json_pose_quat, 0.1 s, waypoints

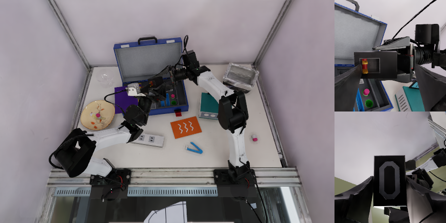R 393 63 262, -8 97 -24, -57 -24 -78, 46. L 353 72 282, 94 -22 26, -32 -81 49, 84. Camera -179 -3 962, 50 3 -86, 0 -100 -3
{"right": {"position": [0.393, 0.063, 0.262], "rotation": [0.579, -0.757, 0.212, 0.217], "gripper": 0.046}, "left": {"position": [0.353, 0.072, 0.282], "rotation": [0.294, 0.601, 0.090, 0.738], "gripper": 0.084}}

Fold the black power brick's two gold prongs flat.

{"right": {"position": [0.393, 0.064, 0.262], "rotation": [0.578, -0.759, 0.210, 0.213], "gripper": 0.000}, "left": {"position": [0.352, 0.059, 0.282], "rotation": [0.298, 0.608, 0.088, 0.731]}}
